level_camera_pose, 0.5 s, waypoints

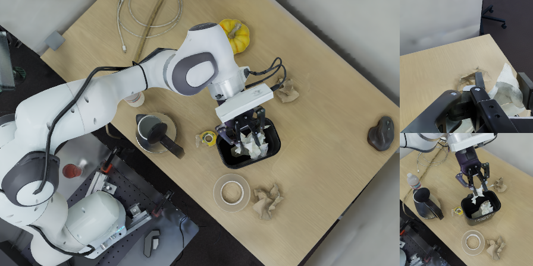R 135 1028 74, 37 53 -76, -89 -2 -45, 39. Camera 1354, 0 99 10, 100 0 0
R534757269537553424411498455039

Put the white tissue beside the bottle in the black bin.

R534758267538550422410500457000
